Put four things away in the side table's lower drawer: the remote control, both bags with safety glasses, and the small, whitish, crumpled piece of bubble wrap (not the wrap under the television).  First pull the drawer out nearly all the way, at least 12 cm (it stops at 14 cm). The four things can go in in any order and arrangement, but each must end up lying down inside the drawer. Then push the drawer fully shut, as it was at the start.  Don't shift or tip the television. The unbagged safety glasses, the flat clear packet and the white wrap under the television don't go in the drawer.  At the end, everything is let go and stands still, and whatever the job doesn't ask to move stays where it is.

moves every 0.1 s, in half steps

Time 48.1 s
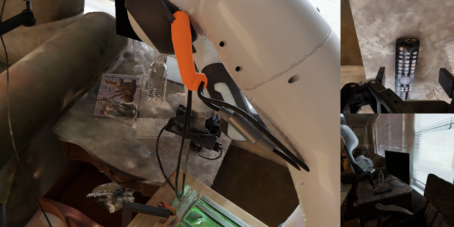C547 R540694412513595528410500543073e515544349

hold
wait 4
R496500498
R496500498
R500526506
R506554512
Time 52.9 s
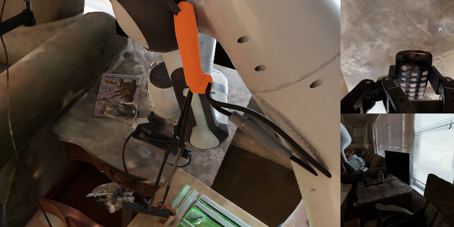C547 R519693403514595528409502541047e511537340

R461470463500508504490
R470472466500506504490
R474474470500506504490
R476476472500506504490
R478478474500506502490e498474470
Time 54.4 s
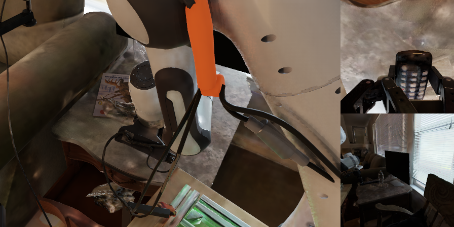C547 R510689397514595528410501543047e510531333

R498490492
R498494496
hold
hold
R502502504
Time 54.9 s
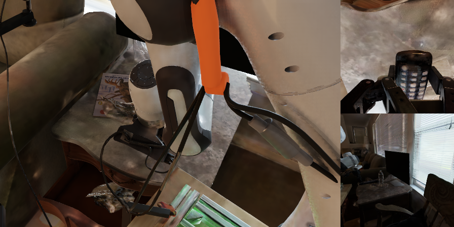C547 R510687395514595527410500544047e511529333

R502502506
R502502506
R500502504
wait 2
R500504502
R500504502
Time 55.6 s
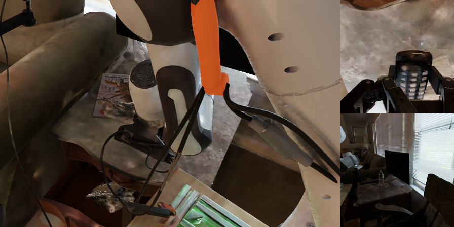C547 R510687396514595528410500543047e511529333

R500504502
R498504502
R498504502
R476498482492500506490
R453492463482500510490
R443486455478500512490
R437472451476500512490
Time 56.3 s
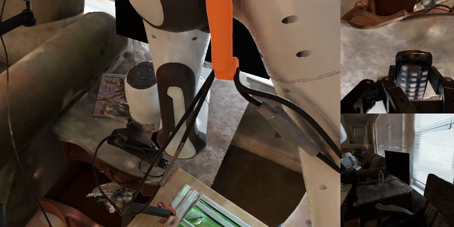C547 R504689389509597521410499544047e516528337

R435458453476498512490
R433454447474498512490
R449458459478498508490
R451462453476498508490
R449466445474500510490
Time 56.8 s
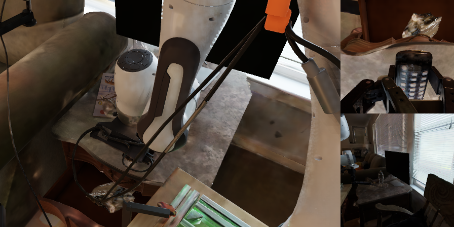C547 R492686381501600507410497544047e529522344

R441468433470500510490
R455470445476500508490
R455472445474500508490
R451474443472502510490
R441474433468502510490
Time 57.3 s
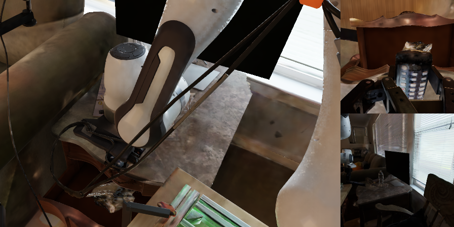C547 R481682370493599492412497547047e538522349

R455482449474500508490
R451490445472502510490
R445496441470502512490
R437498435466504514490
R429506433462504517490
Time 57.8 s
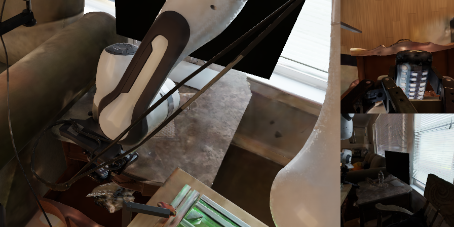C547 R472681359485596477413499550047e543526355

R425514431460506517490
R429516439462506517490
R429530443462504519490
R429542447462504521490
R431548451462504521490
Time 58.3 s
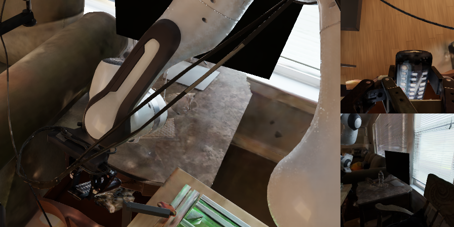C547 R462687348476589460415501553047e546539364

R439564463464506520490
R446574475468504520490
R454572485474504518490e515624540
R464576494478504516490e508614528
R474578502484502512490
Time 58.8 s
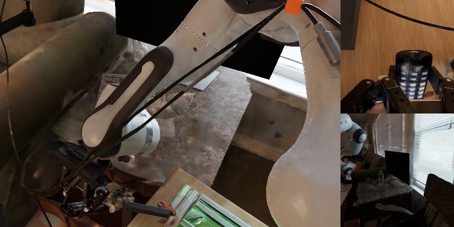C547 R456703344468580450417501556047e548560372

R484580512488500510490
R490580516492500508490
R494580520494500506490
R498578522496498504490
R500578526498498502490
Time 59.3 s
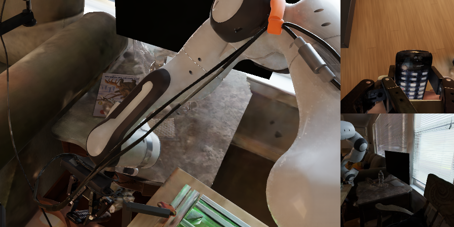C547 R458719347465578449418500557047e548576374

R500578528500496500490
R498572524506496496490
R496566520512494490490
R492558516524492482490
R488552518534492476490
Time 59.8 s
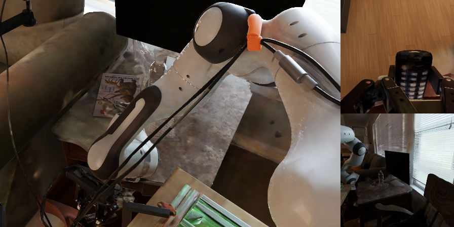C547 R461734350470584454417501556047e540583371

R492550524540492469490
R500546534542492465490
R513542554540494465490
R521536568536494468490
R527530576530496472490
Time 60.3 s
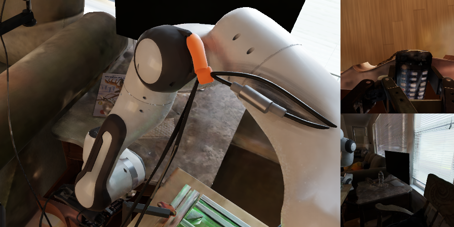C547 R464746356491596475414505551047e517582359

R533526580524498474490
R535530574522500474490
R533540564522500472490
R525556550524500468490
R516564534526502468490
